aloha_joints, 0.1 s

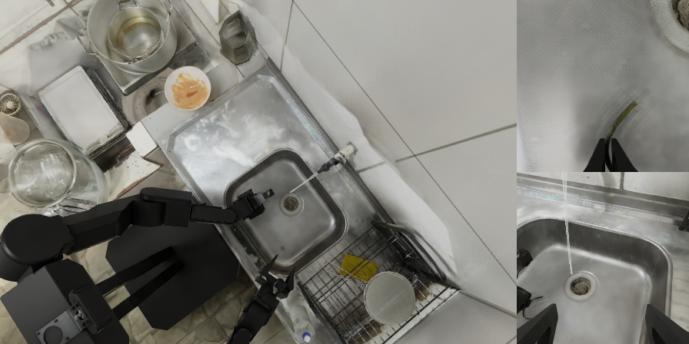R joints -3 37 16 -114 -36 -7 37, 441 -231 275, 86 31 -42, 34 -94 0, 64. L joints 31 5 -51 52 30 36 -54, 491 -14 30, 36 -3 -93, -10 -99 -1, 5. Camera 489 -26 1287, 6 8 -99, 81 -58 0
[0.545, 0.090, -0.884, 0.913, 0.518, 0.624, -0.943, 0.05, -0.056, 0.654, 0.286, -1.984, -0.630, -0.130, 0.646, 0.64]

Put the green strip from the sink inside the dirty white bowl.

[0.549, 0.029, -0.909, 1.110, 0.469, 0.687, -1.077, 0.00, -0.056, 0.654, 0.286, -1.984, -0.630, -0.130, 0.646, 0.65]
